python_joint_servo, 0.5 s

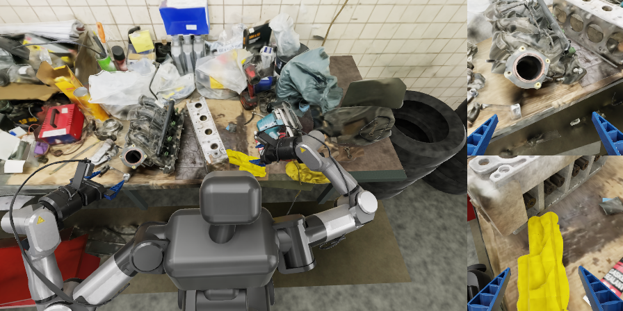R joints -36 -75 10 -117 78 -66 66, 402 -144 118, 31 66 -69, 91 -42 1, 75. L joints 45 58 90 -122 -55 -80 -66, 240 411 240, 76 -32 -57, -39 -92 0, 101. Camera -164 -30 1044, 52 -2 -85, -3 -100 0
right.servo_j([-0.635, -1.315, 0.181, -2.035, 1.362, -1.144, 1.160])
right.gripper.move(0.075)
left.servo_j([0.777, 1.007, 1.566, -2.128, -0.954, -1.402, -1.155])
left.gripper.move(0.101)

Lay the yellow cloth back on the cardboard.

right.servo_j([-0.585, -1.252, 0.234, -2.017, 1.406, -1.109, 1.073])
right.gripper.move(0.101)
